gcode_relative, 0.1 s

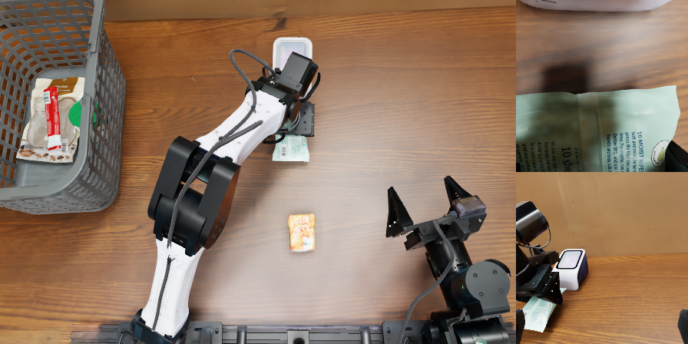R 241 -202 203, 97 22 -3, 22 -96 -16, 101. L 442 8 40, 27 -13 -96, -7 -99 11, 67. Camera 24 34 915, 34 5 -94, 0 -100 -5

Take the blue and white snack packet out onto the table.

T2 G91 G1 X-0.3 Y0.1 Z-1.4 A0.1 B0.1 C0.2 S61.0
